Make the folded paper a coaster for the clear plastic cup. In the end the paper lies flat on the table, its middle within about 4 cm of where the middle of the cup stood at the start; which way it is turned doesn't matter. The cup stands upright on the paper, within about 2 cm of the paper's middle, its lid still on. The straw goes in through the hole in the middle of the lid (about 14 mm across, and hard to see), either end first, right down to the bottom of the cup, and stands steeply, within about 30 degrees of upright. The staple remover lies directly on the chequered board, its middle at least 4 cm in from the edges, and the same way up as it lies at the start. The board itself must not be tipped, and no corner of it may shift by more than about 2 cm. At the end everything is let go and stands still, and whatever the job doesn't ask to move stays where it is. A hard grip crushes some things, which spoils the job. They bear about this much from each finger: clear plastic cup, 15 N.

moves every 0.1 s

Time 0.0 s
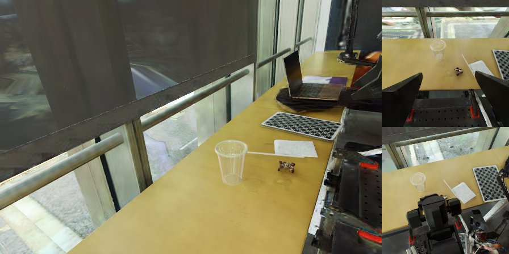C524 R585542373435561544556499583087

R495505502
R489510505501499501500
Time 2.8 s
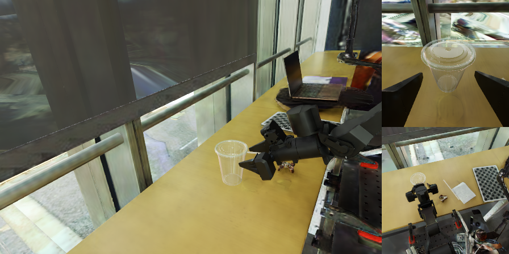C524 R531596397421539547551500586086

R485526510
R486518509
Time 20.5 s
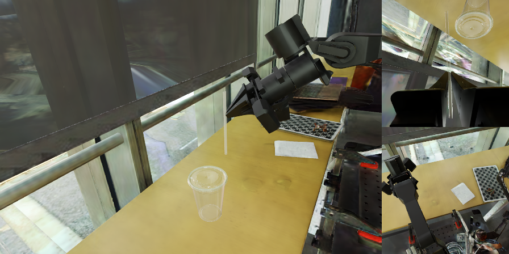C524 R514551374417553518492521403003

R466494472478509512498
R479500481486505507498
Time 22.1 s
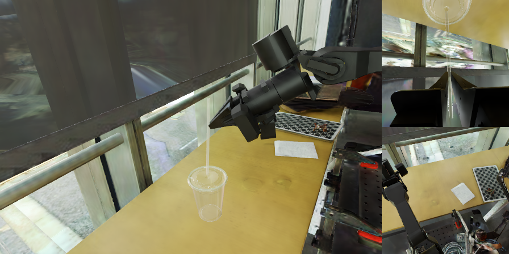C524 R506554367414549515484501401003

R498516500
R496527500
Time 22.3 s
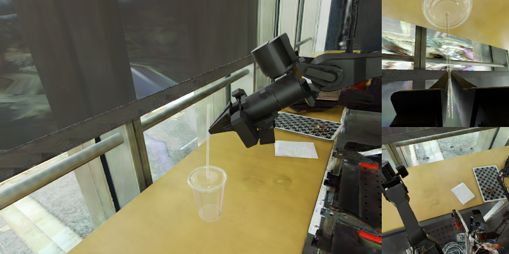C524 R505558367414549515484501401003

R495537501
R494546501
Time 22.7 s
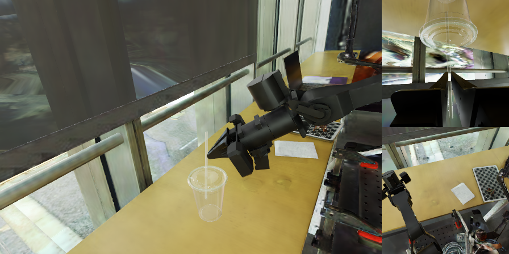C524 R504573368414549515484501401003

R496534501
R497522500
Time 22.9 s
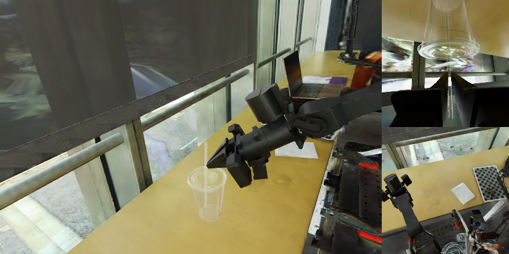C524 R503581368414549515484501401003

R498515500
R499508500499500500521
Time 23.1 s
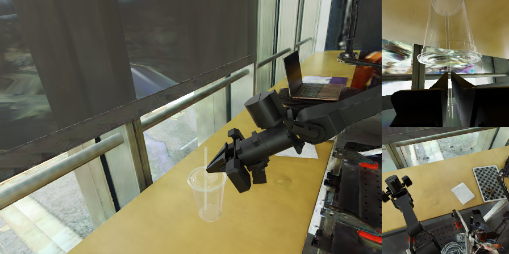C524 R503583368414549515484501401004

R499503499499500500521
R499500499500500500518
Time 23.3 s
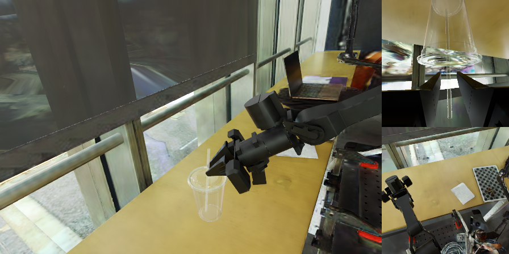C524 R503583368414549515484501401025

R500500500
R500501500
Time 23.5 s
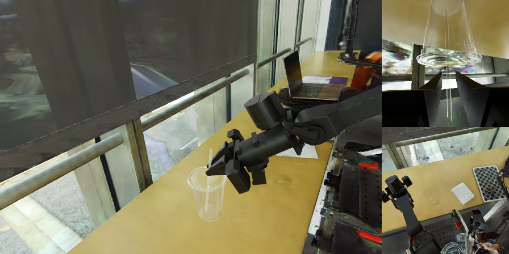C524 R503583368414549514484501401022

R500502500
hold
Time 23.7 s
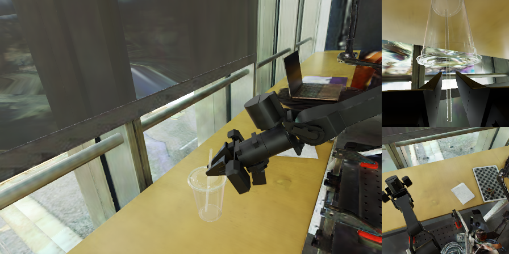C524 R503584368414549514484501401022

hold
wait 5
R507497498500500501540
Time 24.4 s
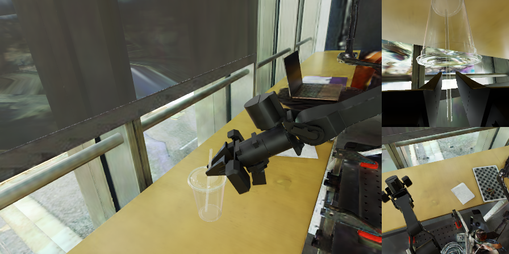C524 R503584368414549514484501401029

R514495496500500500540
R528492496503499498540
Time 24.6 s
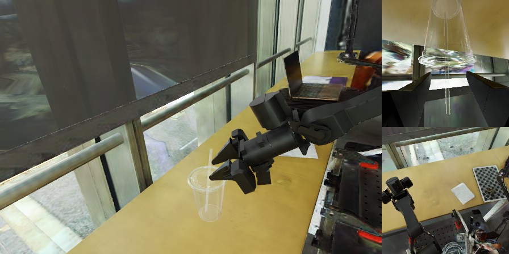C524 R507582367414549515484501401065

R538489498507499497528
R541496513518495491514
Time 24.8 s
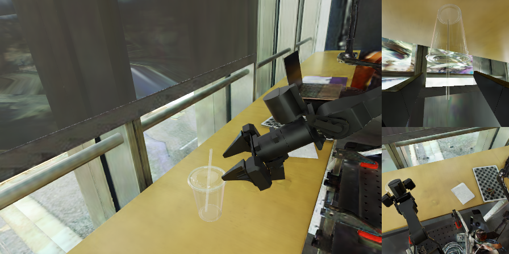C524 R514580367415550516486508401085

R538504526527491486500
R543511540535487479500
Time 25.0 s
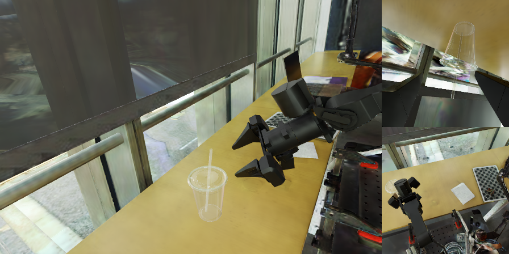C524 R522581374419555521496530405086

R548513546539484475500
R551514549539481472500
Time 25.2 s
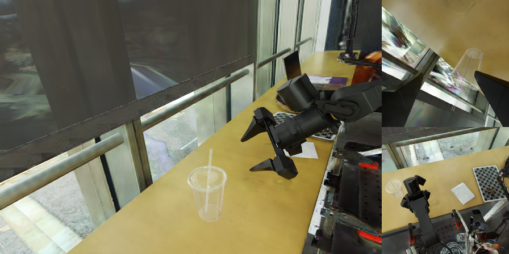C524 R532584383426562527514554417085

R551515549538479470500
R552517549534477468500
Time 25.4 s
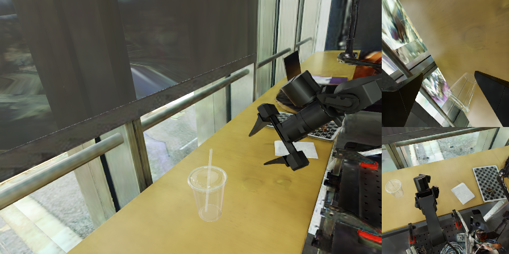C524 R542587394435568533538567437085

R551517548531476467500
R550519548527474467500
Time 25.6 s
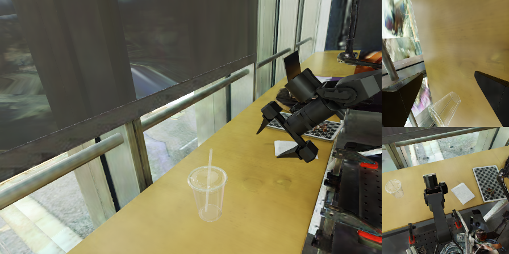C524 R552590404444574538562567460085

R550521548525473467500
R549522547520472467500
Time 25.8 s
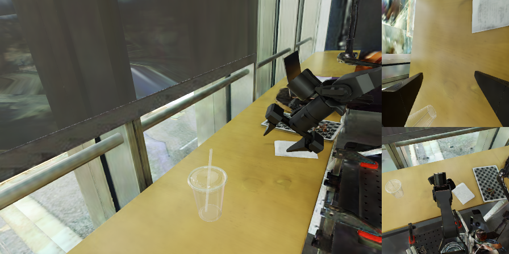C524 R559593411451578540577560479085

R549523547517471466500
R549523546514469467500
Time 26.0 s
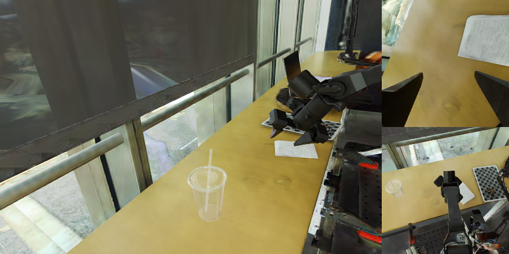C524 R571599423464584541593536508085

R549524545511469468500
R541520539508472473500
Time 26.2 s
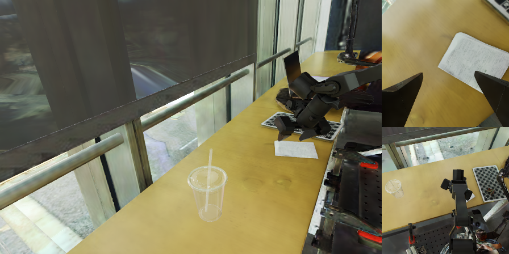C524 R581604432473587540594515531085

R534517533505476477500
R522511521502483485500
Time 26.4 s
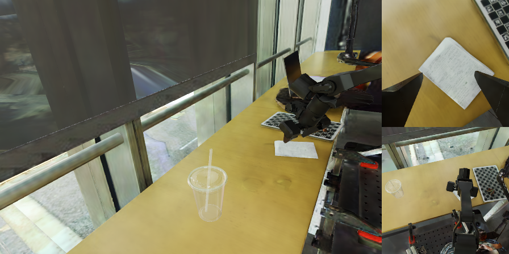C524 R586607438479590539589501546085

R515507514501489491500
R506503506500496496500
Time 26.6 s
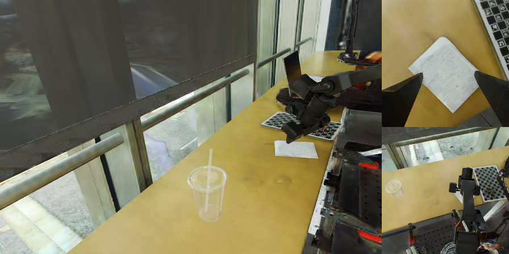C524 R589608441481590538586497551085

R502501502
hold
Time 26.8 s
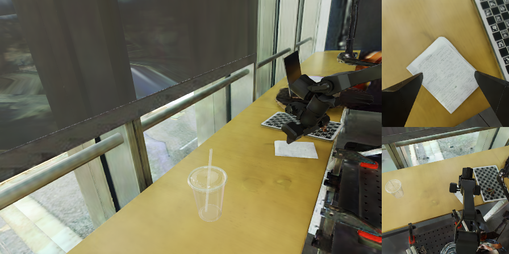C524 R589608441482591538586496551085

hold
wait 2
R499506501
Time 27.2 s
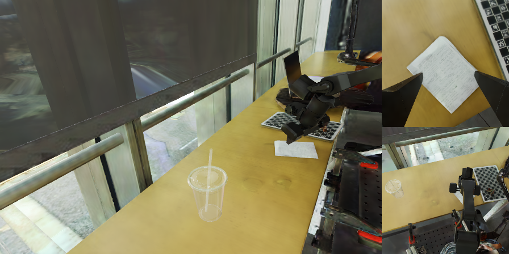C524 R589608441482591538586496551085

R498512502
R498518503
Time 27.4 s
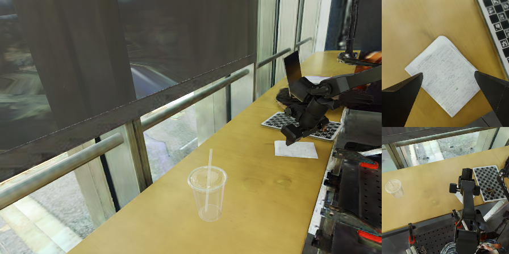C524 R588611441482591538586496551085

R498521503500499500500
R498518502
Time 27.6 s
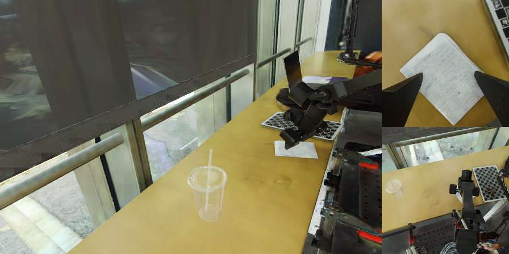C524 R588615442482591538586496551085

R500515501
R493508496501498501500
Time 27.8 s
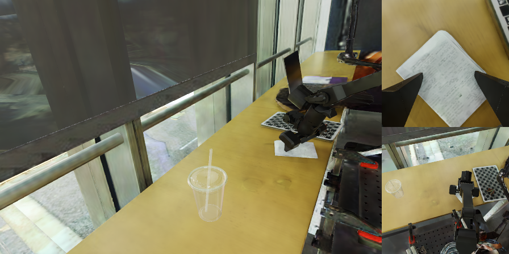C524 R588617442481590539586496551085

R486502492502497501500
R470503482502493502500
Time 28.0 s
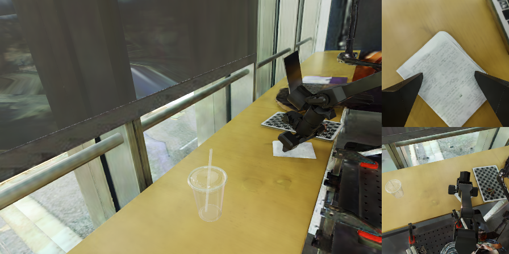C524 R586617442480589541585495552085

R456503474503489503500
R448503468504487503500
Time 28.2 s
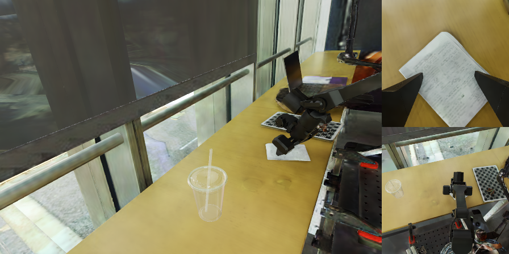C524 R575617435474587541580496560085

R445503466504487503500
R444502467504487504500
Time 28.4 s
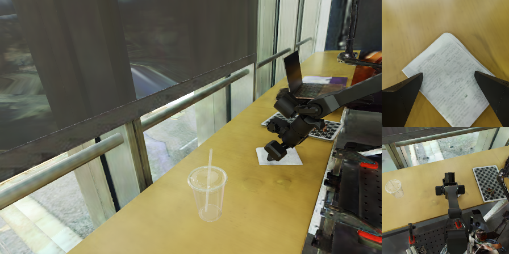C524 R564617429468585542574496567085

R446502468504487504500
R446501468504488504500
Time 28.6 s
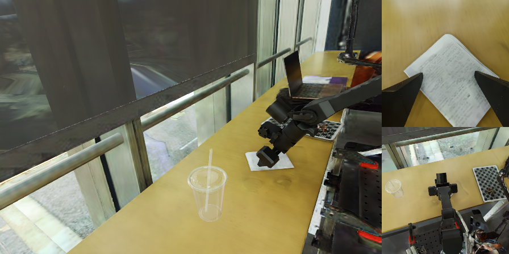C524 R553616422462583541569496573085

R445502468504488505500
R445503467504488505500
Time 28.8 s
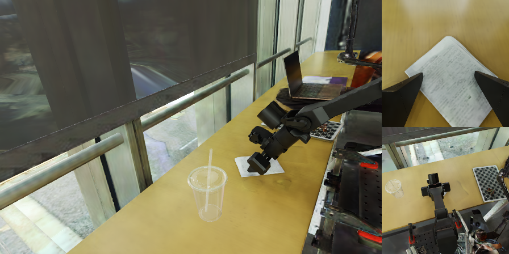C524 R542616416455580540563496578085

R446502468504488505500
R448501469503489505500
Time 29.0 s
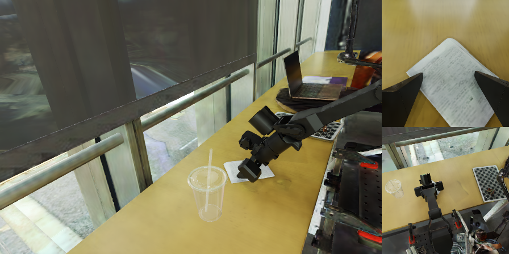C524 R532616410449577539557496582085

R450501470503490504500
R464501479502493503500
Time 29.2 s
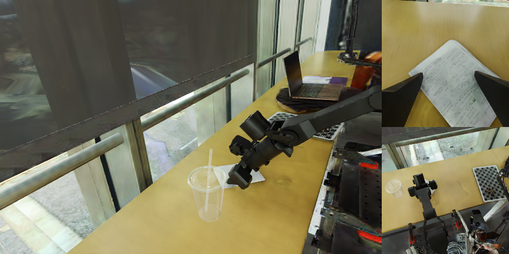C524 R522616404444575537551496586085

R477502485501496502500
R491495494501498502500
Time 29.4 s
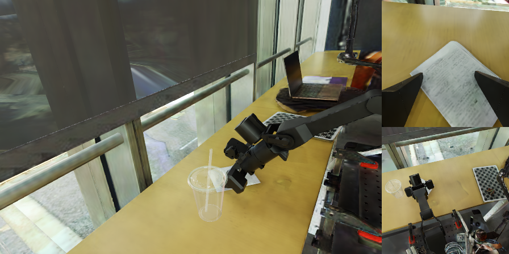C524 R519616401443574536549496587085

R498488498501499502500
R510481494504500507500
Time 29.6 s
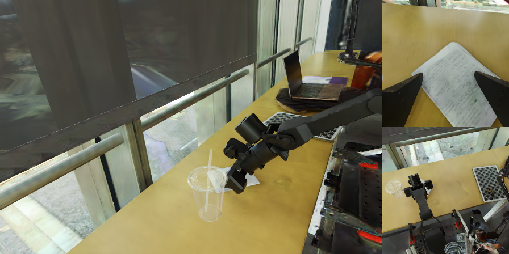C524 R519614400441572536549496587085

R518476489507500511500
R514480476507497513500
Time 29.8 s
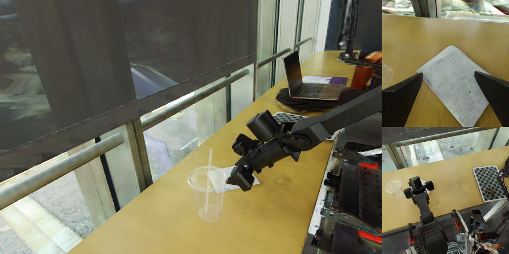C524 R523609398435565539549496587085

R505482466506495513500
R494486450505491513500
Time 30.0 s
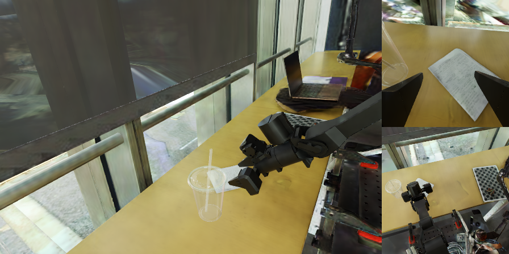C524 R523606390428557539545497589085

R486485440505488513500
R485486440504488512500
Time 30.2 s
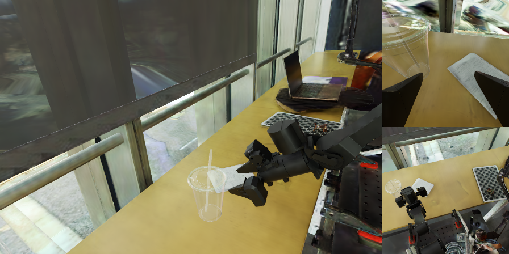C524 R520603378420549534538498593085

R487486445503489512500
R491490464502492509500
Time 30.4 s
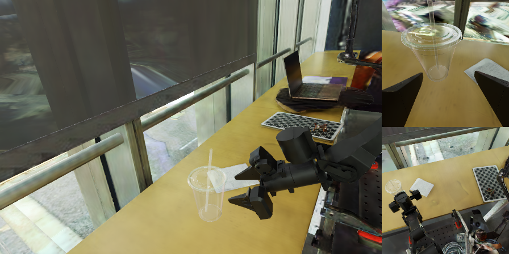C524 R518600368414542529531499595085

R495494477501495505500
R498497490
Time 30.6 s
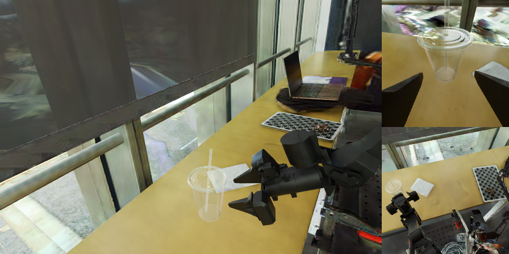C524 R517599364412539526528499596085

R500499498
hold
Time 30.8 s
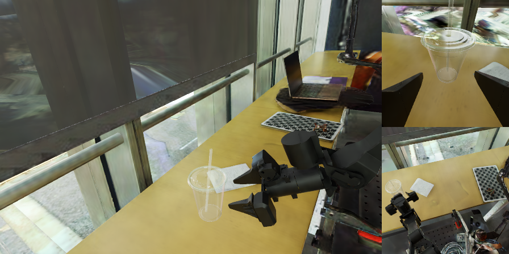C524 R517599364412539526528499596085

hold
hold
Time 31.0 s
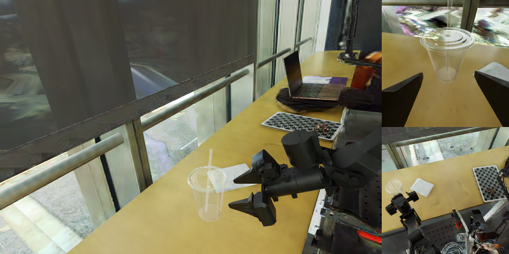C524 R517599364412539526528499596085

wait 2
R493503502
R486508504
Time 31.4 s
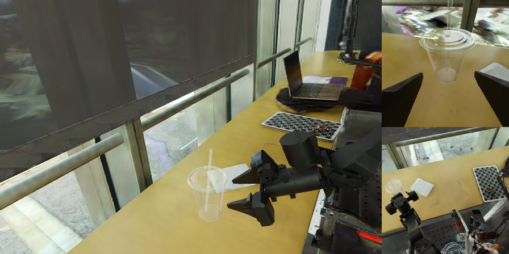C524 R515600364412539526528499596085

R477509506
R473513507
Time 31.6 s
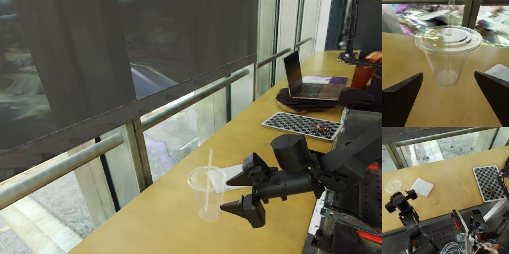C524 R511602366412539526528499596085

R475510507
R479507507
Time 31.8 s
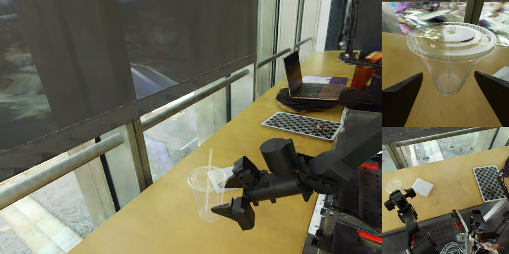C524 R506604367412539526528499596085

R483505506
R484505504
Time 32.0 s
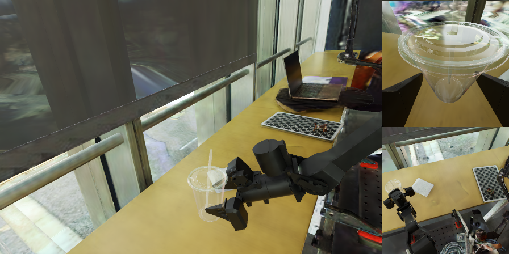C524 R503605367412539526528499596085

R491502503500500500495
R497501501500500500495
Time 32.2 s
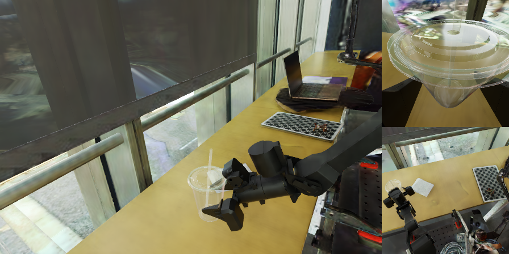C524 R501606368412539526528499596080

R500500500500500500495
R500500501500500500495
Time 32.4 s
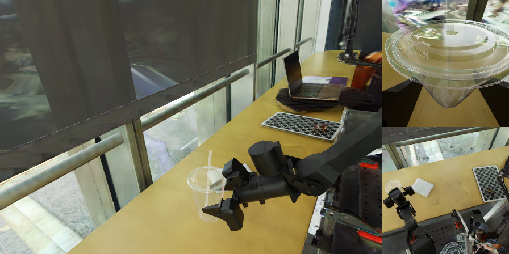C524 R501606368412539526528499596078

R500500501500500500495
hold
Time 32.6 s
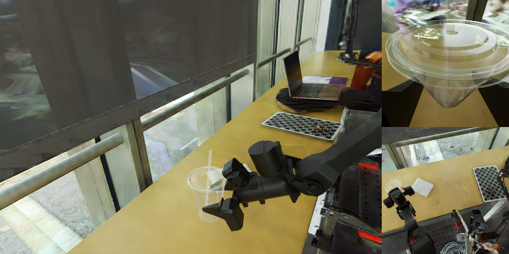C524 R501606368412539526528499596076

hold
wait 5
R500492500500500500495
